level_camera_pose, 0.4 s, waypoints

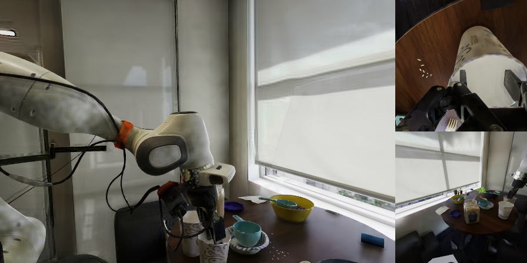R 41 321 559, 21 97 8, -34 0 94, 52. Camera 424, 0 6 100, 100 1 0
R510580390521597508466500594052

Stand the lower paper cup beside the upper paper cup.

R512581391523597509466499594044
